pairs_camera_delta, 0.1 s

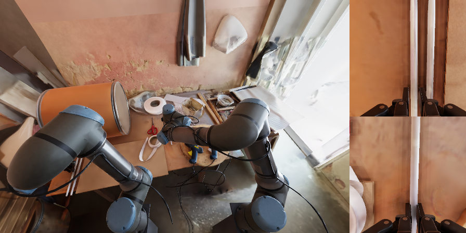R -35 170 1072, 2 70 72, 97 -19 15, 11. L -669 346 894, 2 68 73, 98 -16 12, 17. Camera 911, -1 -69 -72

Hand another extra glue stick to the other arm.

R: position x=-1 y=-14 z=-13 rotation rx=+0.1 ry=-0.1 rz=+0.1 grip=-11 | L: position x=-1 y=-10 z=-14 rotation rx=+0.0 ry=-0.1 rz=+0.0 grip=+11
